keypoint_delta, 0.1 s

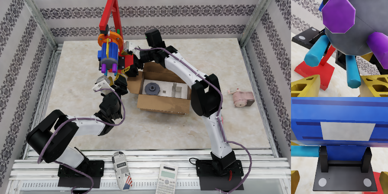R -115 743 603, -93 36 0, -3 -8 100, 92. L -151 752 527, -6 -3 100, 83 -56 3, 42. Camera 956, -2 87 49, 100 2 0

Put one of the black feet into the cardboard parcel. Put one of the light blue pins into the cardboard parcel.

R497507504499500499502500508 L504490505508491498502498503
